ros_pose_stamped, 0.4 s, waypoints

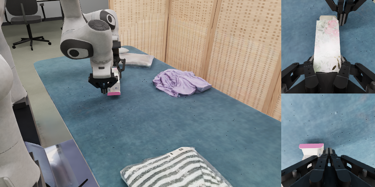R 378 79 42, 10 33 -94, -94 34 2, 1. L 461 183 42, -19 -52 -83, -94 34 1, 53. Camera 117 -770 517, 40 77 -49, 89 -46 0
right_pose: {position: {x: 0.3782, y: 0.0789, z: 0.0421}, orientation: {x: -0.563, y: 0.808, z: 0.109, w: 0.137}}
right_gripper: {position: 0.0013}
left_pose: {position: {x: 0.4610, y: 0.1834, z: 0.0424}, orientation: {x: 0.552, y: -0.781, z: 0.165, w: 0.241}}
left_gripper: {position: 0.0533}

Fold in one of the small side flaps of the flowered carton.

right_pose: {position: {x: 0.4076, y: 0.0651, z: 0.0449}, orientation: {x: -0.568, y: 0.805, z: 0.101, w: 0.140}}
right_gripper: {position: 0.0000}
left_pose: {position: {x: 0.4605, y: 0.1844, z: 0.0435}, orientation: {x: 0.552, y: -0.782, z: 0.164, w: 0.240}}
left_gripper: {position: 0.0139}
